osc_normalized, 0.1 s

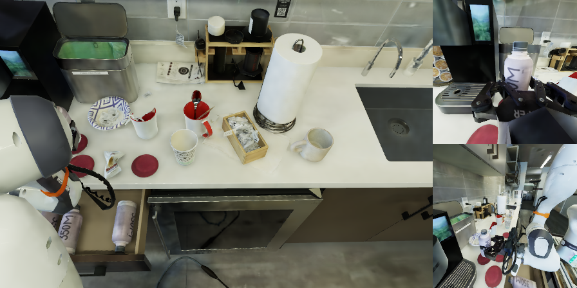R 557 254 324, 100 2 -7, 2 -100 1, 63. Camera 13 -203 1047, 56 -3 -82, 2 -100 5

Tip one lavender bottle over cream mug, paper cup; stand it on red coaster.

[0.002, -0.002, -0.006, 0.000, 0.000, 0.000, 0.47]
